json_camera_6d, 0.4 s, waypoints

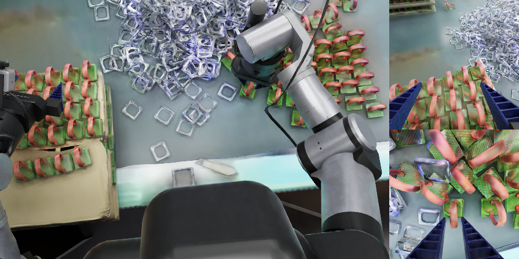R 153 -122 1099, 0 18 98, 95 30 -6, 28. L -356 -108 915, 14 -68 72, 99 16 -4, 103. Camera 1104, 0 -18 -98
{"right": {"position": [0.153, -0.122, 1.099], "rotation": [0.307, -0.936, 0.172, 0.952, 0.301, -0.058], "gripper": 0.028}, "left": {"position": [-0.356, -0.108, 0.915], "rotation": [0.092, -0.712, -0.696, 0.986, 0.165, -0.038], "gripper": 0.103}}

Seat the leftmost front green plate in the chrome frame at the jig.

{"right": {"position": [0.154, -0.121, 1.101], "rotation": [0.306, -0.936, 0.172, 0.952, 0.300, -0.060], "gripper": 0.000}, "left": {"position": [-0.356, -0.108, 0.915], "rotation": [0.092, -0.712, -0.696, 0.986, 0.165, -0.038], "gripper": 0.103}}
